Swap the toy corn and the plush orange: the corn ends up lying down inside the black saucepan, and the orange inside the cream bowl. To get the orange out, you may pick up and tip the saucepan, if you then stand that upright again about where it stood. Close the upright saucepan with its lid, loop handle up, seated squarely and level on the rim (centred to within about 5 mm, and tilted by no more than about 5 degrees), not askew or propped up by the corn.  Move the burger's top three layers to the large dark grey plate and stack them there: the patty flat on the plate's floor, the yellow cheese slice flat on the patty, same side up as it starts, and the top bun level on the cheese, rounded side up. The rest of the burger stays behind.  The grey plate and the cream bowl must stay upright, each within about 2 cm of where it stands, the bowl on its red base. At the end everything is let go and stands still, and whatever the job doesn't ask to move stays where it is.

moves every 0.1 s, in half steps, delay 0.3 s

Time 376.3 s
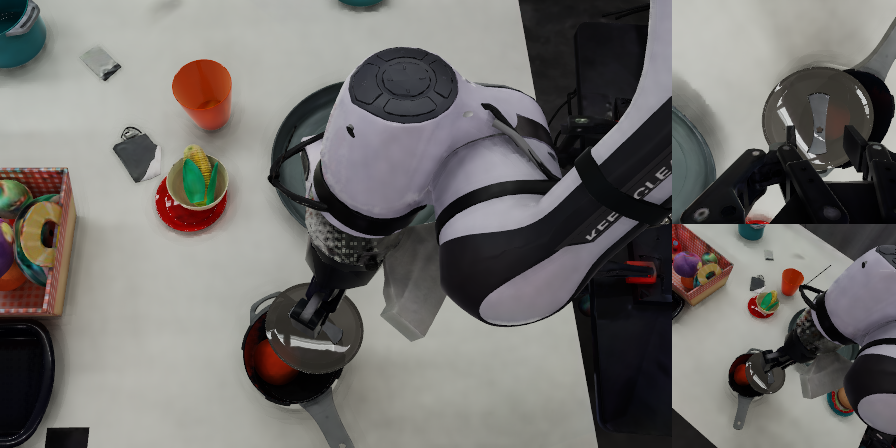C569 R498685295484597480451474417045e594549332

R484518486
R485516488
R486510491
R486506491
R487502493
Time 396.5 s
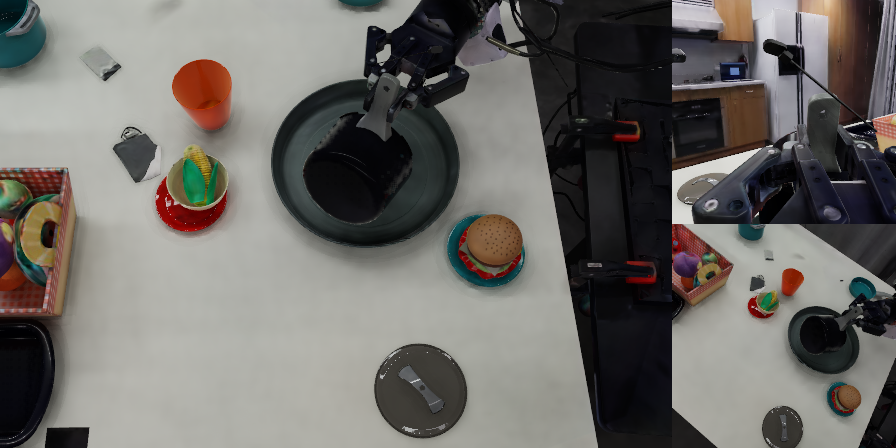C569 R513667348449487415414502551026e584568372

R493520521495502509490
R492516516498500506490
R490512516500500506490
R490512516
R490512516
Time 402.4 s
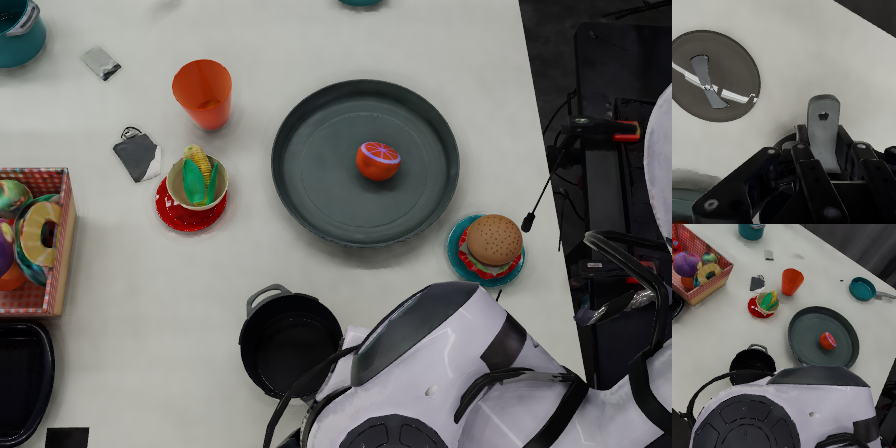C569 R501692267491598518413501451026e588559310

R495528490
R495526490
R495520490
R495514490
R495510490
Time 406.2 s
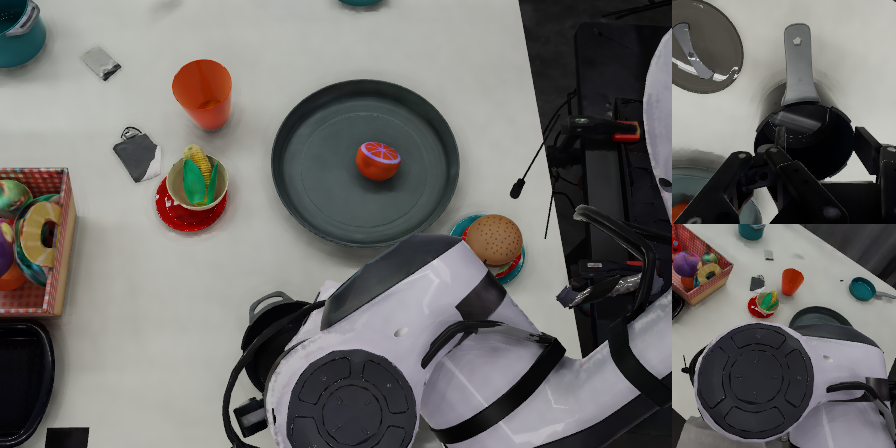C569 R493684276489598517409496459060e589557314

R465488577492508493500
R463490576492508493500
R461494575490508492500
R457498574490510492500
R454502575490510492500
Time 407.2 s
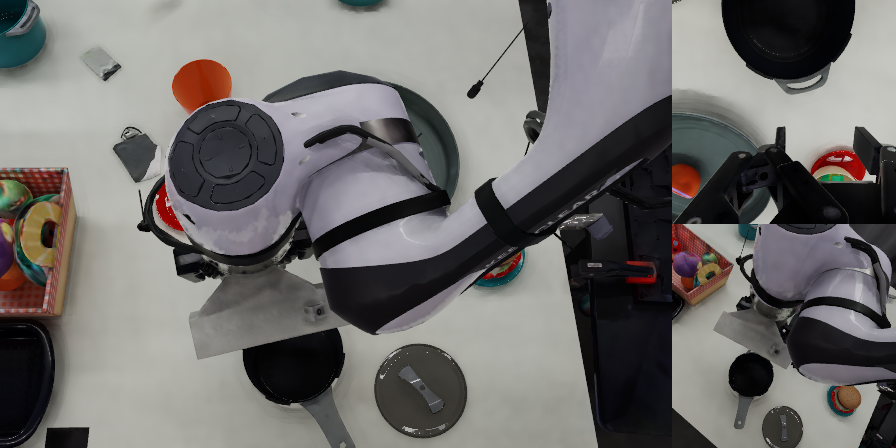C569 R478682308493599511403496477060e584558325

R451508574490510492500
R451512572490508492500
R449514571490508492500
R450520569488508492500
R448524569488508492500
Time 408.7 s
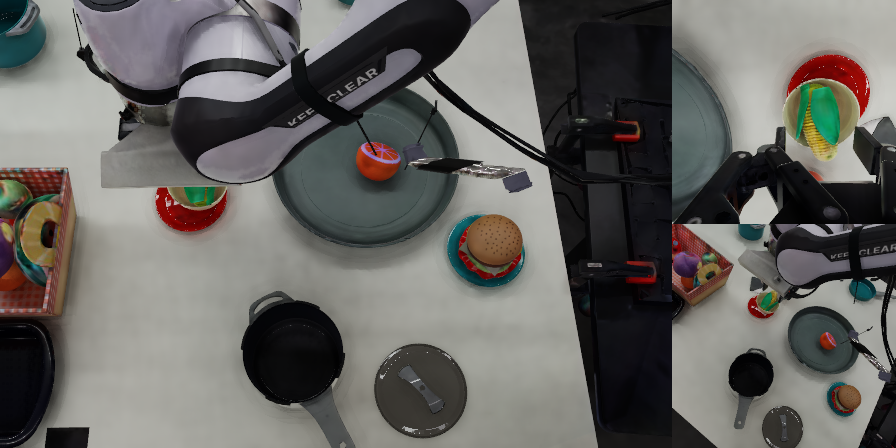C569 R459694343499600503400499497060e567576337

R488524498494496500500
R488524498494496500500
R488522498494496500500
R488522498494496500500
R488518498494496500500
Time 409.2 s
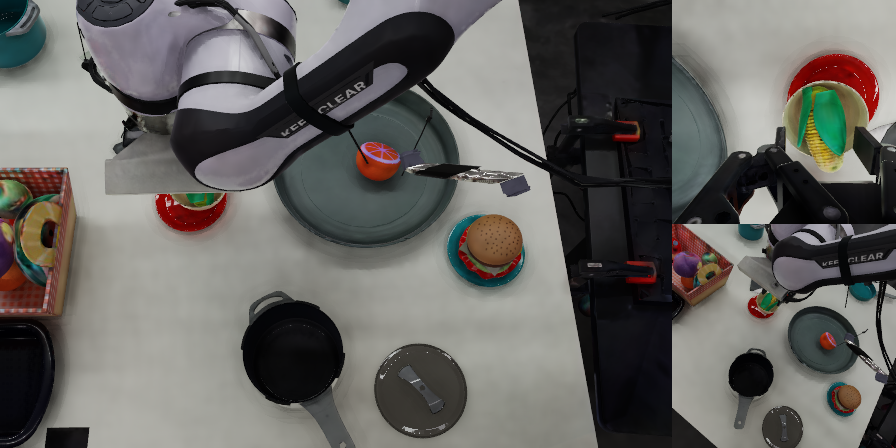C569 R459699344500600503400500497060e565579337

R488512498493496502500
R488508498493496502500
R490504499493496502500
R490502499494496500500
R492502497494496500500
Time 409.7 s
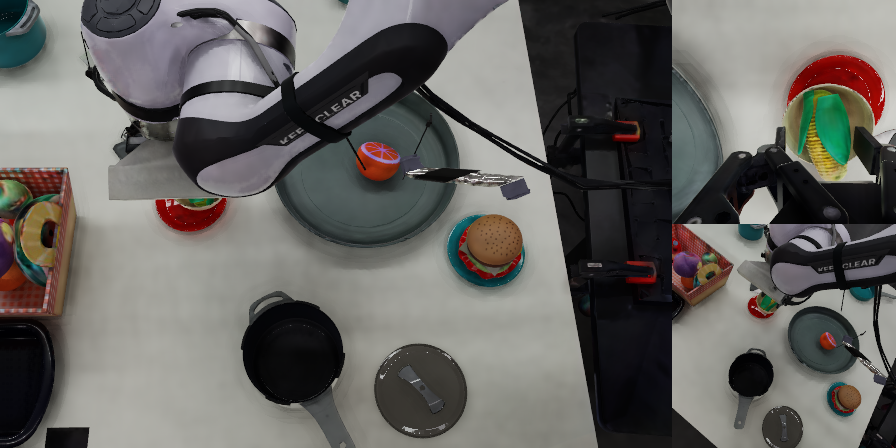C569 R458702344500600503400501497060e564581337

R492502499
R496502499
R499502497
hold
R501500496
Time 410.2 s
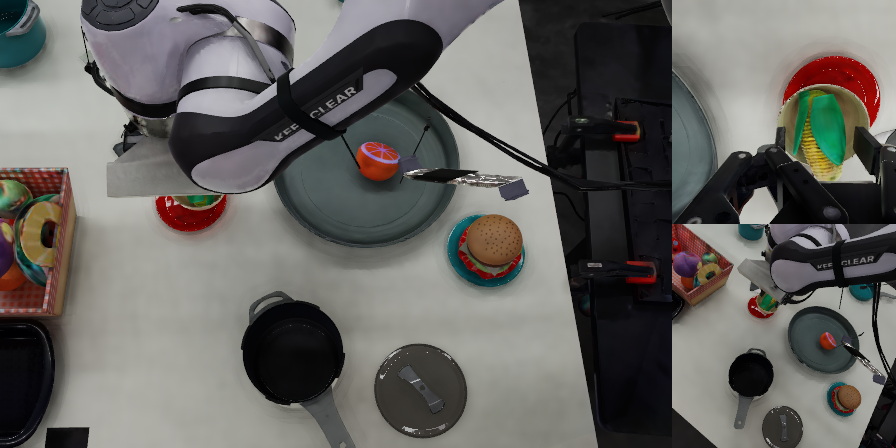C569 R457703344500600501400500496060e564582338

R503498497
R503498497
R504498499
hold
hold
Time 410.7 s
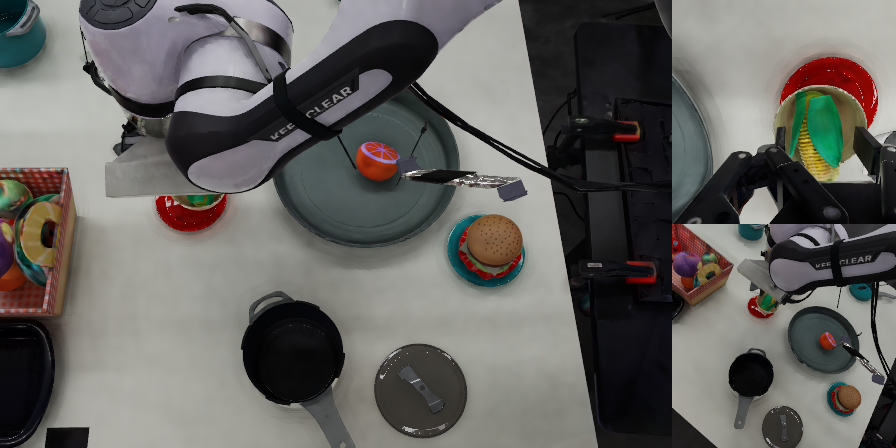C569 R457703343500600500400500495060e564583338

hold
hold
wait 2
R500508500500500500489
R500516500500500500489
R500516500500500500491
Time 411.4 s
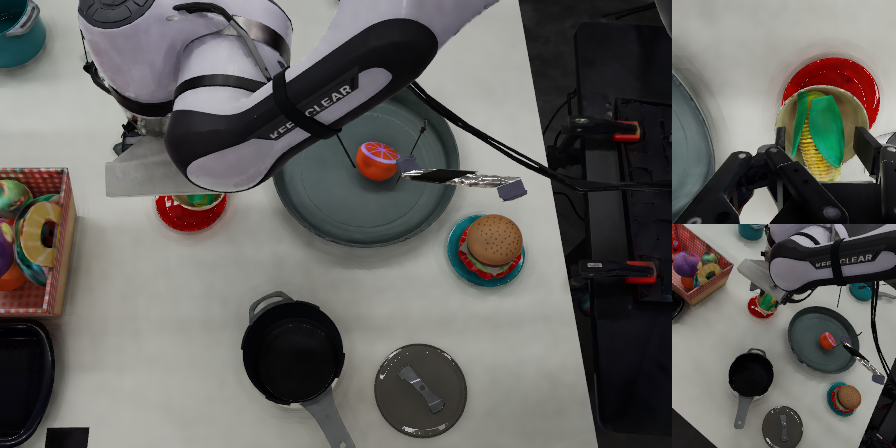C569 R457703343500600500400500496060e564583338

R500514500
R497510501502500501460
R496506501501500503460
R496504501501500503460
R496504501501500503460
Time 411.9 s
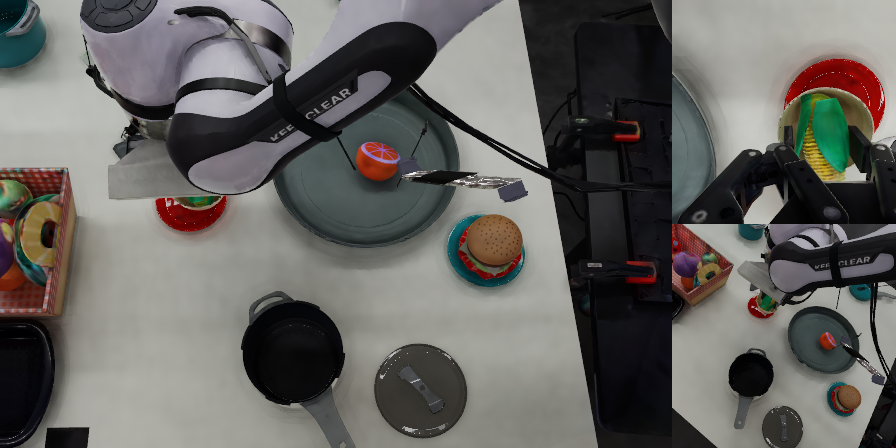C569 R458704343501600500400501496049e563583338

R496504501501500503465
R496504501501500503465
R496504501501500503465
R496504501
R497504501
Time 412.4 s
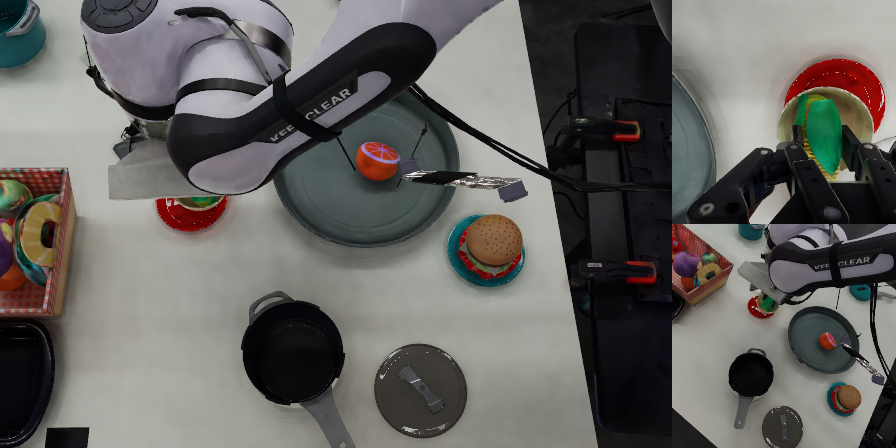C569 R458704343501600500400501496035e563583338

R500504500
R500504500
R502474501
R502442501
R509410486500498500490
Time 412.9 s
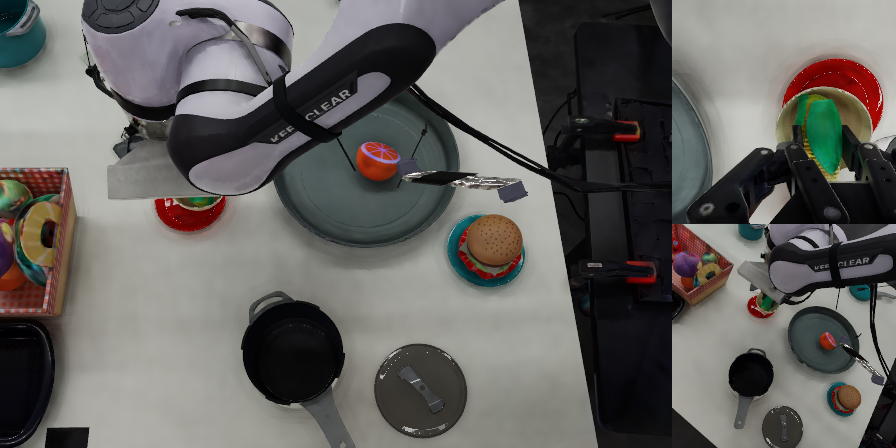C569 R457705343500600500400500496035e563583338

R520384473501496498490
R540386453501492496490
R560398438502488494490
R573422430503486492490
R582440429503484492490
R586452431503484492490
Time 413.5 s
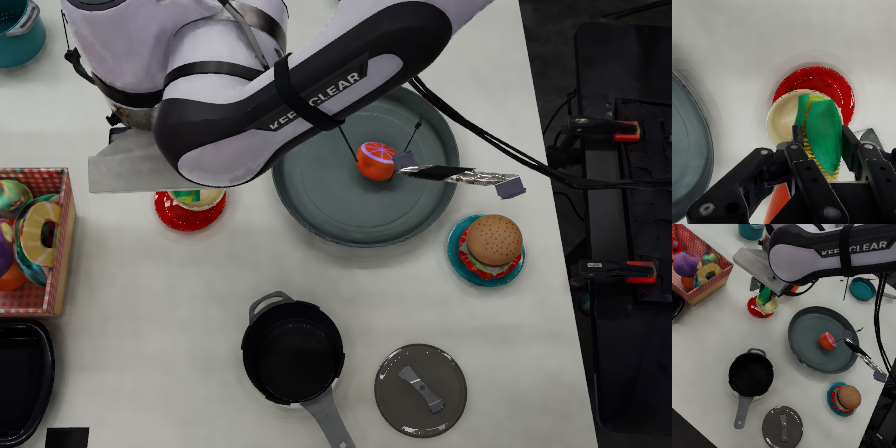C569 R455693339497600500400497493035e566578337

R585458432503482492490
R583462432504482495490
R579464432503482497490
R577466432503482499490
R575468431503482499490
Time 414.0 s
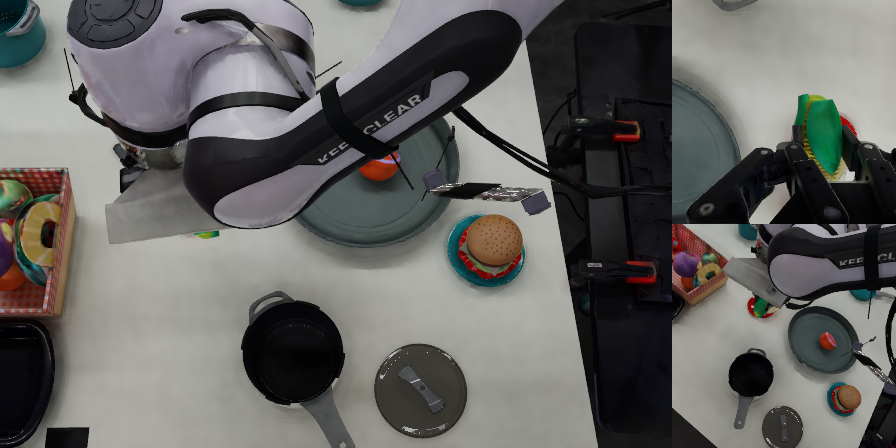C569 R462686325499600499401498485035e572569333

R574472433504482499490
R572472434504482499490
R572476434504482501490
R572476434504482501490
R572480434504484501490
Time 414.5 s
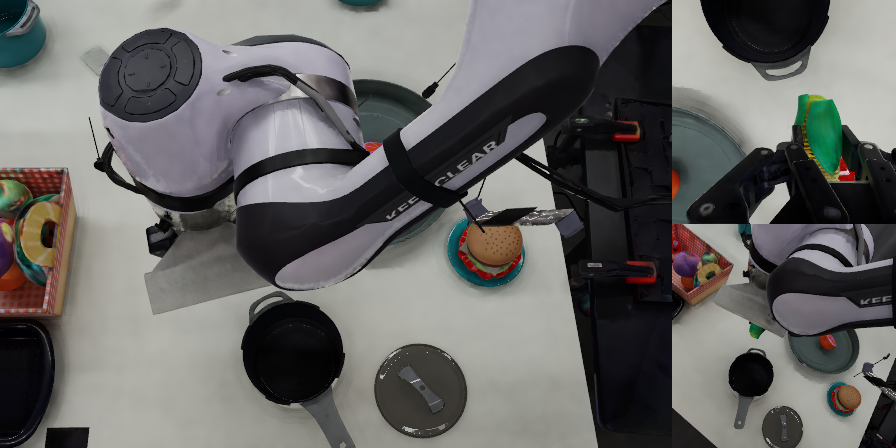C569 R473683309500600499404500473035e578563328

R569484435504484501490
R569492437504484501490
R566498438504484501490
R556520454504488499490
R547538470504492499490
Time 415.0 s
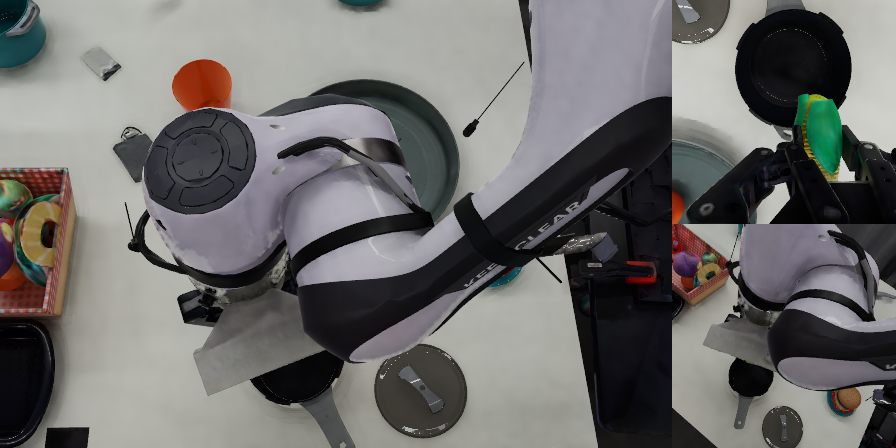C569 R481683295500600498407500463035e582560324

R533552490
R520558503
R512556508
R507538509
R506528508
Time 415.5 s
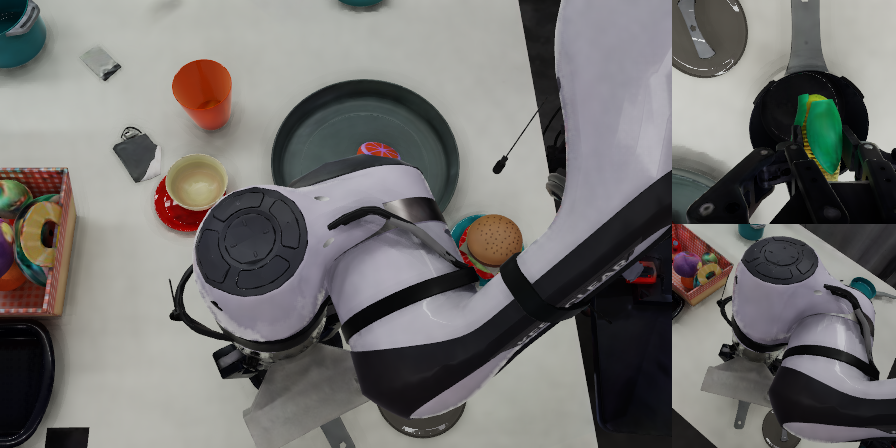C569 R489690284501600498411500455035e583560321

R503520510
R503516510
R503514510506504502490
R503514510506504502490
R503514510
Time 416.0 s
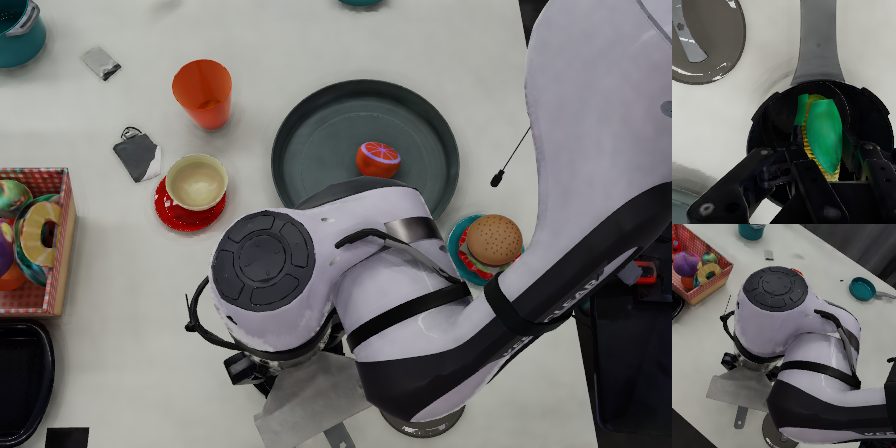C569 R490698284501600498411500455035e579563320

R503514510
R501510509
R501504509
R501498509
R501494509
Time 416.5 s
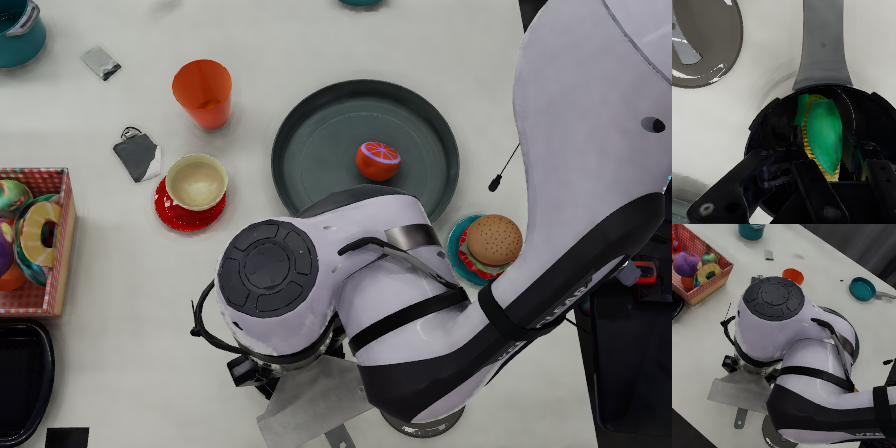C569 R490702284501600498411500455035e578565320

R499492508
R499492508
R501492504
R501492503
R503492503
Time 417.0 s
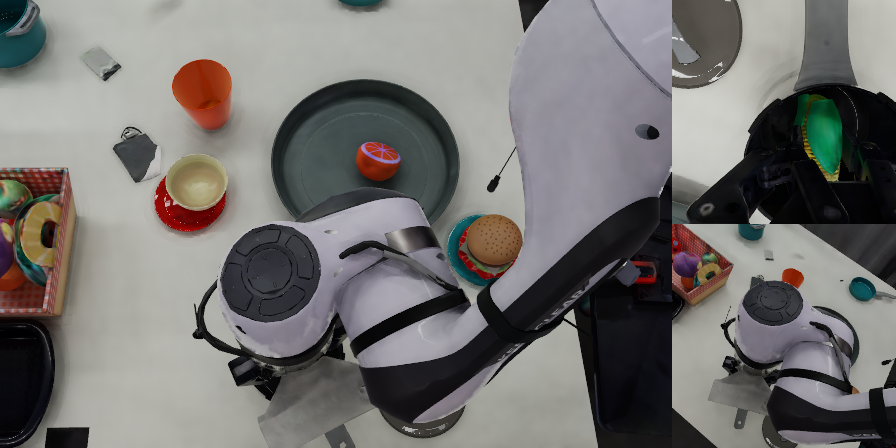C569 R490703284500600500410500456035e577566319

R503492503
R503494503
R506496502
R508500503
R508500503
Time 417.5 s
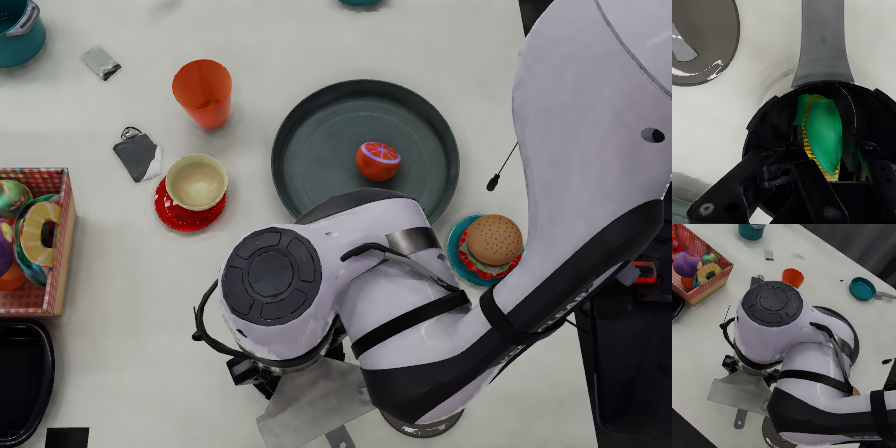C569 R490703284499600501410500456035e578565319

R508502503
R508500503
R506500502
R504498501
hold
hold
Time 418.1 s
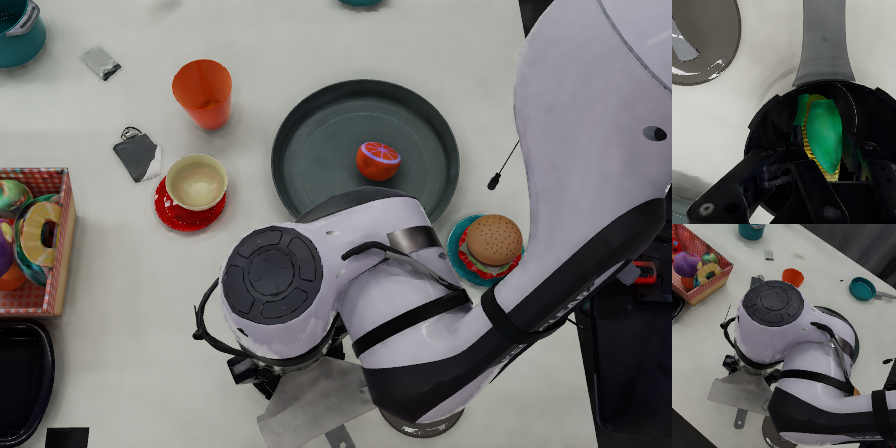C569 R490703285500600501410500456035e578565319

hold
hold
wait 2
R500502500498498499514
R500502500498498499509
R500502500498498499509
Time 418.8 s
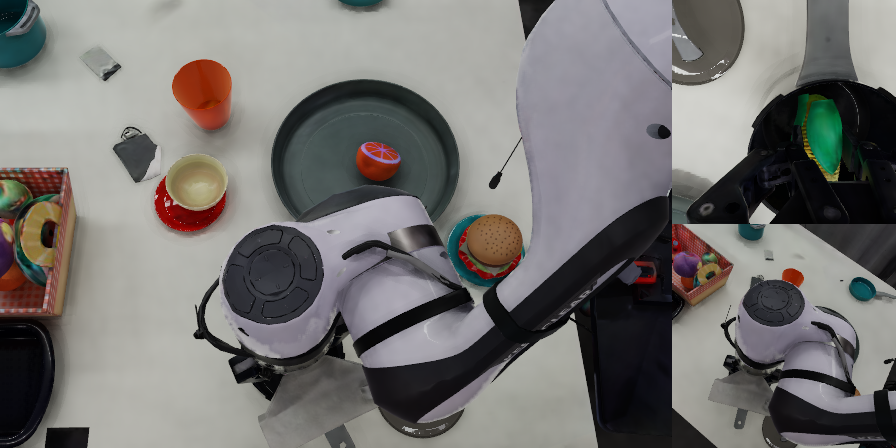C569 R491702285500600501410500456035e578565319

hold
hold
hold
hold
hold
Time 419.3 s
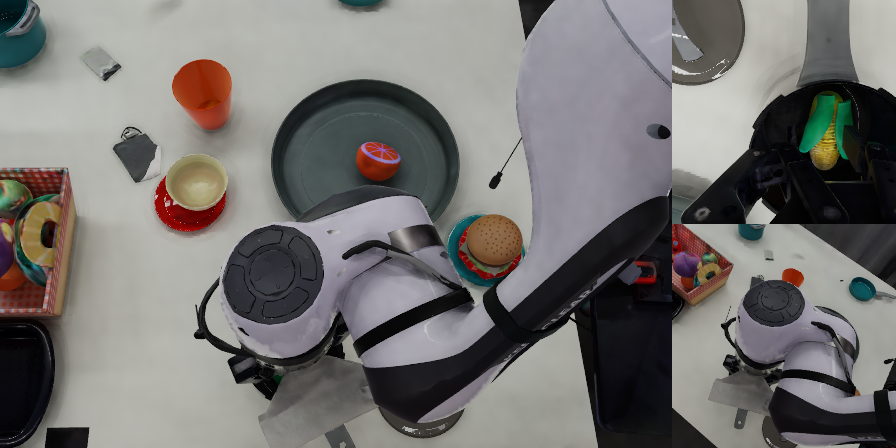C569 R491702285500600501410500456043e578565319

R499500496
R499500496
R499500496
R499470496
R499440497
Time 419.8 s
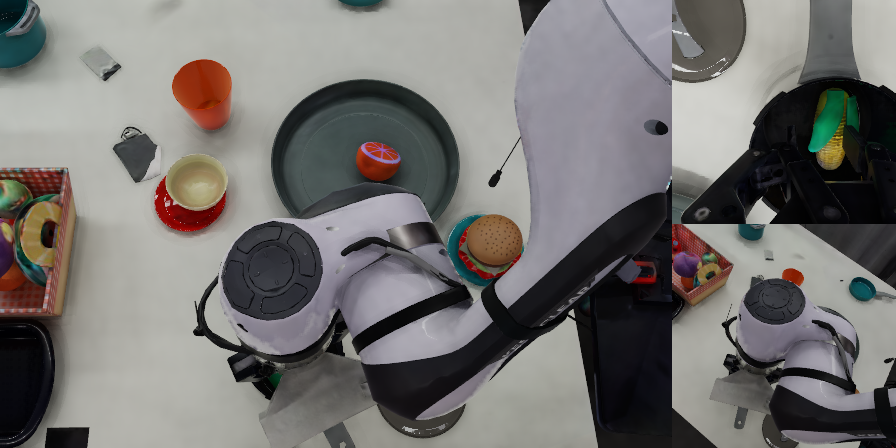C569 R491702285500600501411500455043e578565320

R510408497
R520388497500498500500
R549410492500492500500
R577440487500488500500
R598478486501484498500
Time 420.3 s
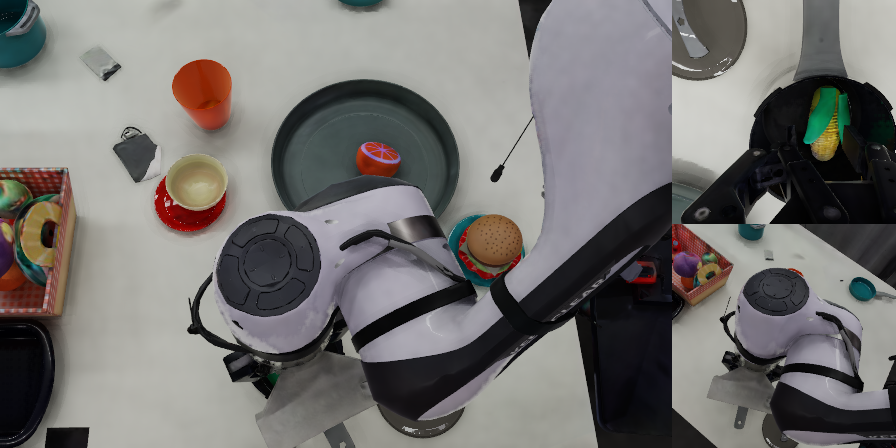C569 R490696285500600501411500455043e581562320

R606502487501482498500
R602516487499482502500
R594520486499482504500
R589524487498482506500
R586526486498482506500
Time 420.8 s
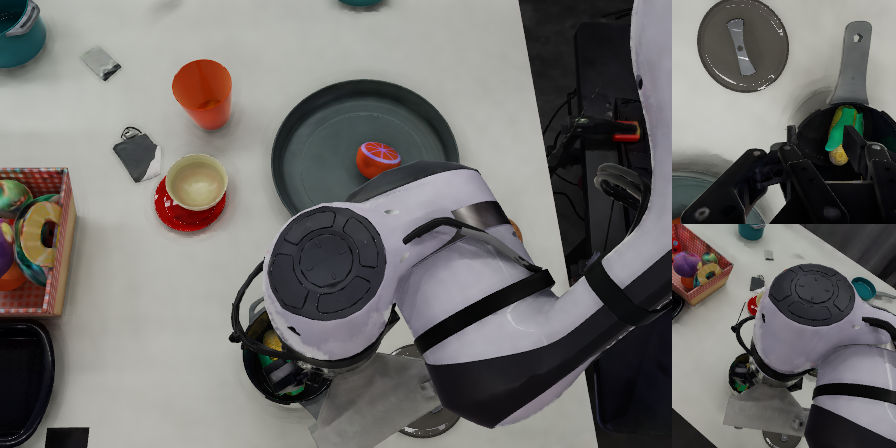C569 R501687282502600501414502448043e590554322

R579534486500484506500
R574542488500484506500
R549530492500488506500
R534536495500490506500
R518538496500494506500
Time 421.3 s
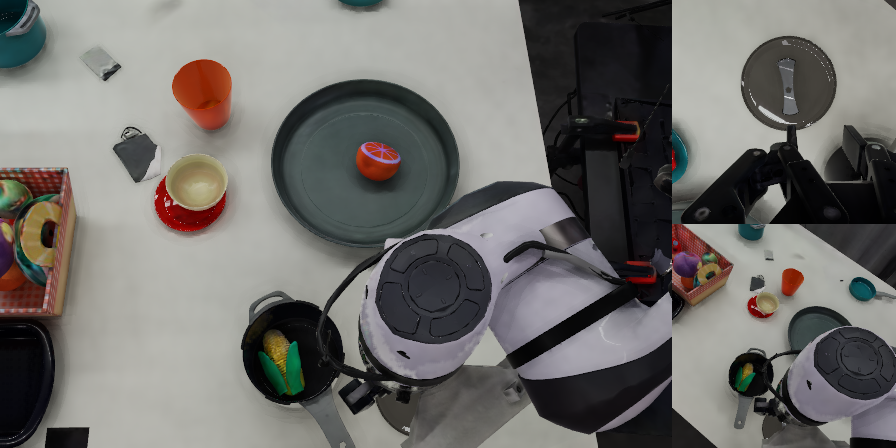C569 R520694279502600500421502439043e595550322

R513542494500494506500
R505538493501496504500
R498540493
R492538493
R487536493502500507500
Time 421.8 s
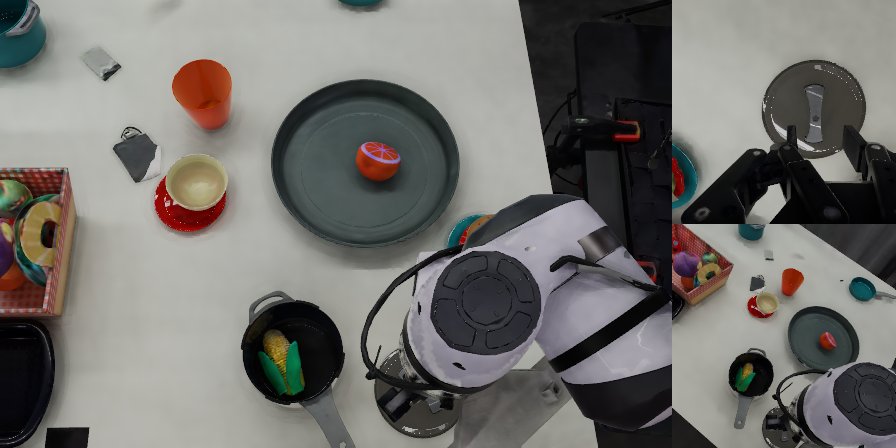C569 R528700278502600500424501435043e595550321

R487534493502500507500
R487532495502500507500
R487530493
R485530495501504504500
R485526495501504504500
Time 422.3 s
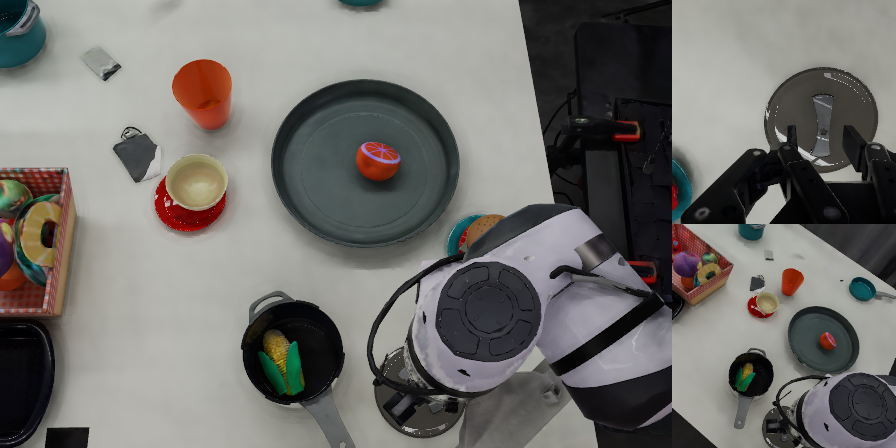C569 R529705278502600500426501433043e592552319

R483522494502504505500
R481516493502504505500
R481512493502504507500
R479510493502504507500
R479510493502504507500
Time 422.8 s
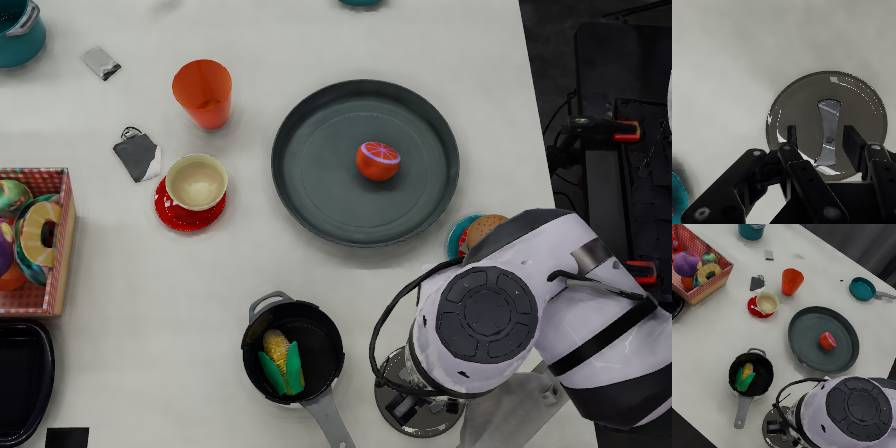C569 R530708278503600500426502433043e591554319

R484510492
R489508494
R493506495
hold
hold
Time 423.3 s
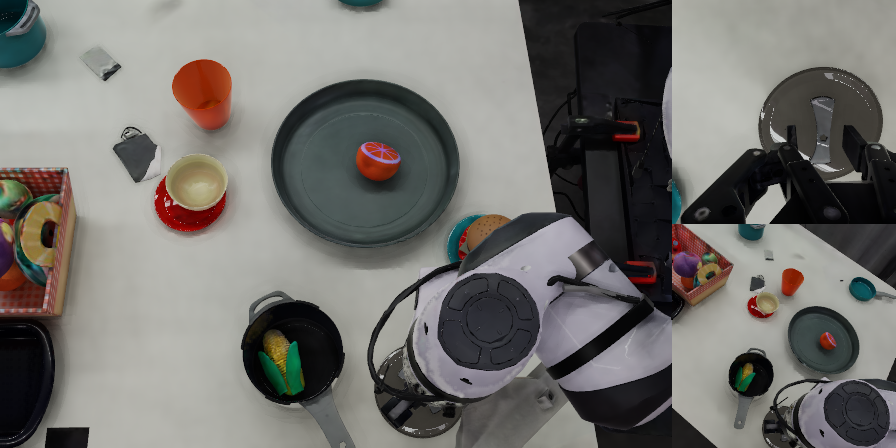C569 R528709278500600500425500433043e590555317

hold
R502496501
R504496501
R504496501
R504496501
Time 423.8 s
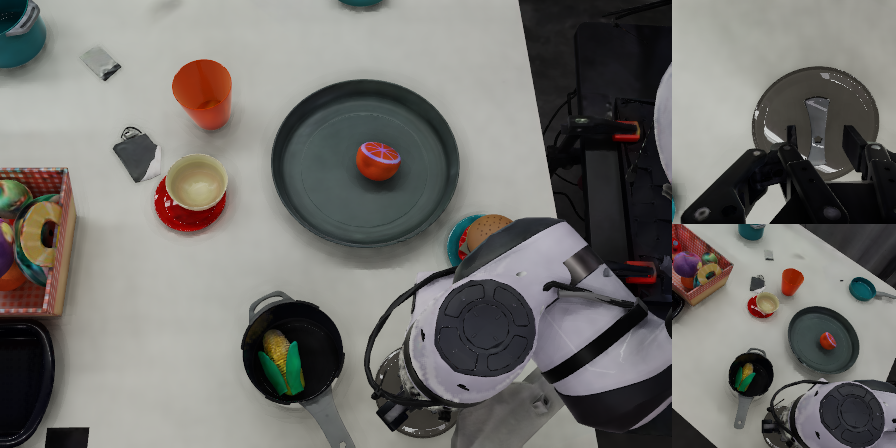C569 R527710277499600501425500434043e589556316

R504496501
R504496501
R504496501
R504496501
R504496501
R504496501
R504496501
R504496501
R504498501
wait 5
R498500499498500499460
R498500499498500499460
R498500499498500499460
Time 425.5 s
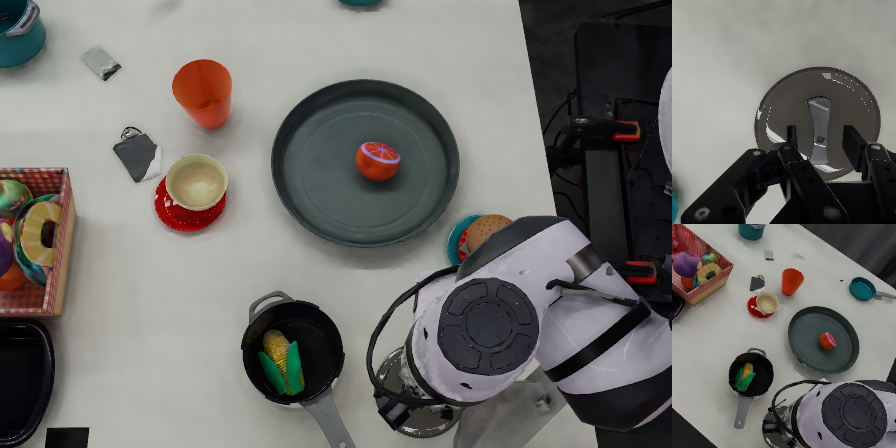C569 R528710277499600501425500434043e590555317

R497500501498500499469
R497500501500500500479
R499500502500500500488
R500500500500500500488
R500500500500500500488
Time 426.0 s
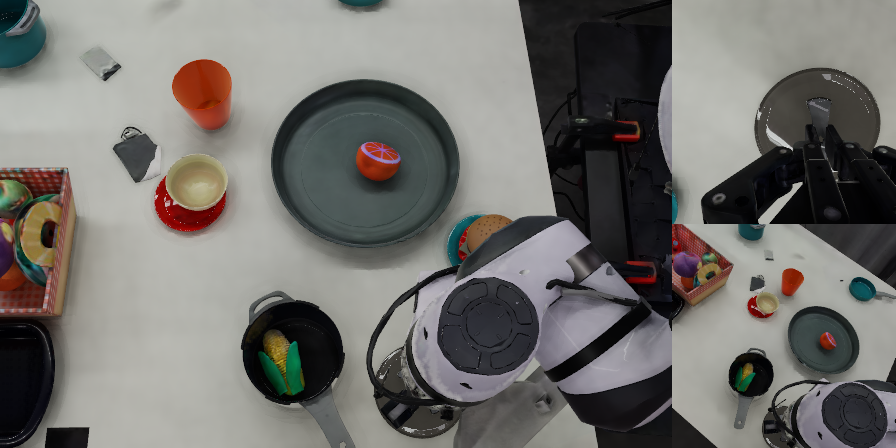C569 R528709277499600500425500434012e590555317

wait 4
R500470500
R498440499
R490406503
R487380506
R474374514
R461380516
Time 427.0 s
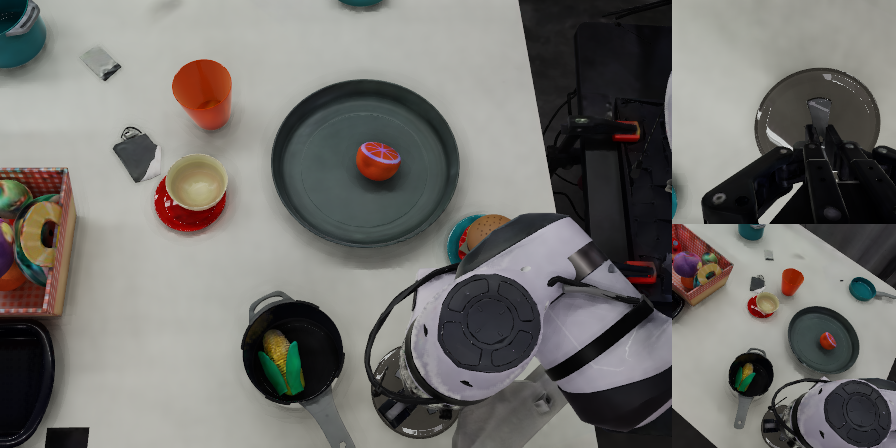C569 R526706277498600500425499434012e592554318

R447402517
R436424513
R428448513500498494490
R420464510500498494490
R414476510500498494490
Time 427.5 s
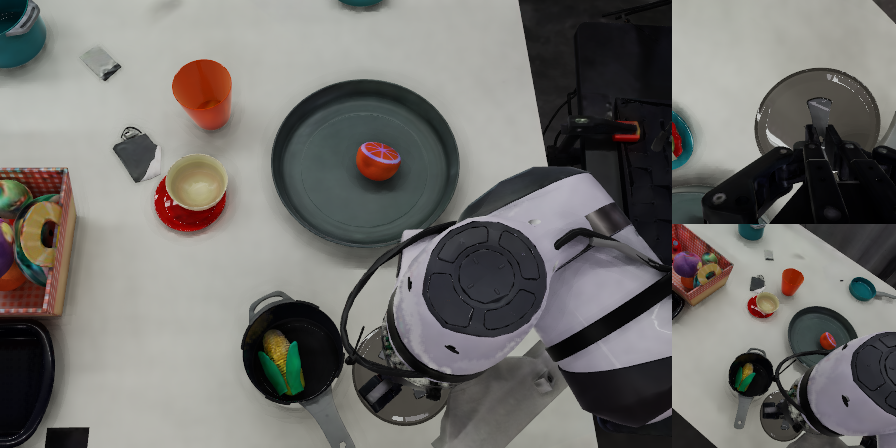C569 R519685280497600500425498434012e602546323

R407486510500498494490
R403502510500498494490
R401512510500500494490
R424518505500500494490
R434534502500500494490
